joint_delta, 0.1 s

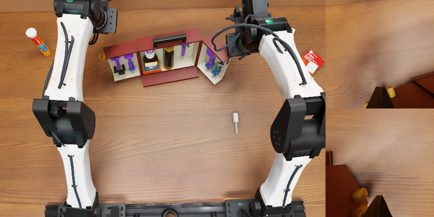R joints 5 120 104 -53 -1 -2, 496 -208 144, 39 5 -92, 12 -99 0, 0. L joints -5 132 139 -70 0 0, 543 196 216, 45 -4 -89, -12 -99 -1, 0. Camera 31 36 919, 32 -1 -95, -3 -100 0

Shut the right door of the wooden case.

R526417384563510514500 L506513508504509507500
